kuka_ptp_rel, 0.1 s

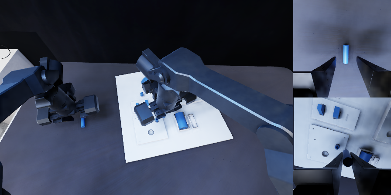R joints 40 127 114 -72 1 11, 343 42 77, 7 4 -100, 50 -87 0, 12. L joints 17 104 73 -54 0 0, 329 352 46, 8 2 -100, 29 -96 0, 43. Camera 118 70 538, 52 6 -85, 5 -100 -4

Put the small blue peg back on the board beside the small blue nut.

R: PTP_REL {A1 2.41, A2 -0.38, A3 -0.90, A4 0.58, A5 0.15, A6 0.18}
R: GRIP(7.0)
L: GRIP(43.6)
